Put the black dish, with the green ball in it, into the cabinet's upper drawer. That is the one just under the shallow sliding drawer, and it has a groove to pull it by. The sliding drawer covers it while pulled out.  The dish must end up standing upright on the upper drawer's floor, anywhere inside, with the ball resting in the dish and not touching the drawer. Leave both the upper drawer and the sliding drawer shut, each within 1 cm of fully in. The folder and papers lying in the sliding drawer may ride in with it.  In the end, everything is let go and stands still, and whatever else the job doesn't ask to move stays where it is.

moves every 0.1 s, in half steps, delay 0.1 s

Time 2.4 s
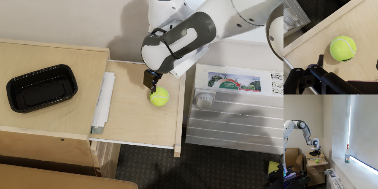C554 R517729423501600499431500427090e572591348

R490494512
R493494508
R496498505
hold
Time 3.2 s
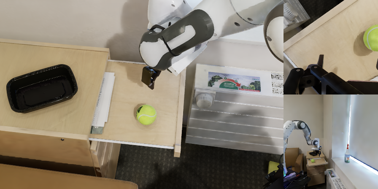C554 R516728425500600499432499426090e572592349

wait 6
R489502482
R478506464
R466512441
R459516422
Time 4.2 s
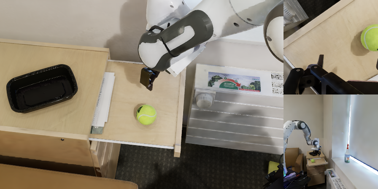C554 R514729423499600498433498426090e571592349

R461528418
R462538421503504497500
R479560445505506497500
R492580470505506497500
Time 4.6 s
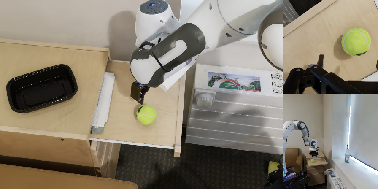C554 R507733412499600497434497425090e568592347

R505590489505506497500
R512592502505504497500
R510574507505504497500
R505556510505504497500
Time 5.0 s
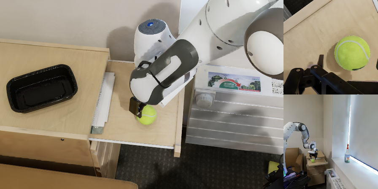C554 R507745408499600496433496426090e565598350

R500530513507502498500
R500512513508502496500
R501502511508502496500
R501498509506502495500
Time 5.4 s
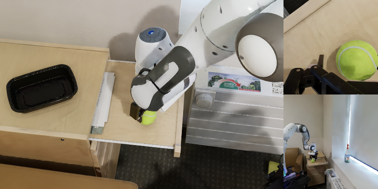C554 R507751408498600496433496426090e563601352

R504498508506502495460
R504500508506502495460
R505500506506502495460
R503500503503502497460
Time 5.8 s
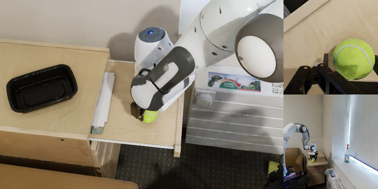C554 R507751409499600498433498426071e563602352

R502500501503500499460
R502500501502500501460
R502500501500500500460
hold
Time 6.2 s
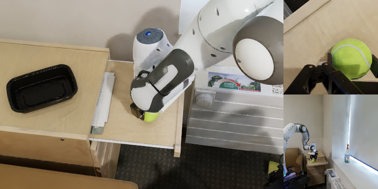C554 R507751410500600499432500426066e562602351

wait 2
R483484501
R465468504
R432436508
R407410509
R382386509498500499490
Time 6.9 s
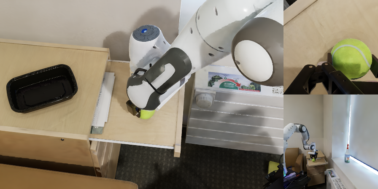C554 R502747411499600501432500426066e561601350

R369374509
R358384512505500510490
R348398515510500520490
R350432516520498531490
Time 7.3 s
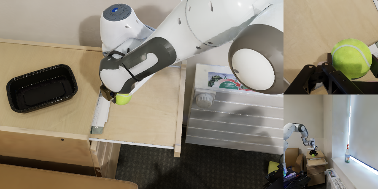C554 R482730414496600504433500426066e558600346

R354458517525498541490
R362486520531498547490
R371506518534498551490
R379518517536498551490
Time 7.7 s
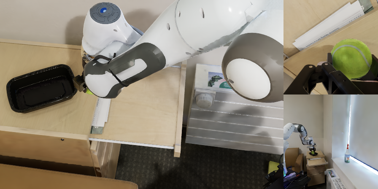C554 R459722417475595518434497425066e554602344

R386520517536498551490
R393516519537498549490
R395512522536498547490
R424506522525498533490
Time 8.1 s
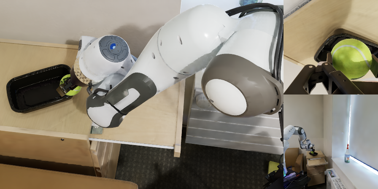C554 R443725418451580534436494423066e547611343

R449502522515500519490
R472496523508500509490
R486488525505502504490
R492486520
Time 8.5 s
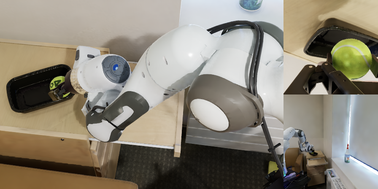C554 R436727419443572540438493422066e543619343

R493490515
R495498509
R497502503
R500506500
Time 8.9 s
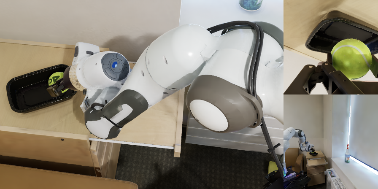C554 R435725421442571541438494422066e543619343

R500504500
hold
hold
hold
